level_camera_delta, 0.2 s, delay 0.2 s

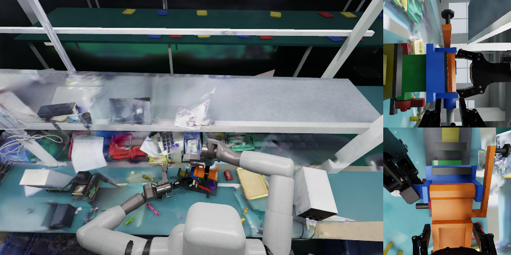R 98 1010 473, 1 100 0, 20 0 98, 69. L 19 1019 434, 95 0 31, 0 -100 1, 29. Camera 1192, 1 77 63, 100 -1 0

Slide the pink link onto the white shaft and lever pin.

R500455485496509507501 L449511483504500507501
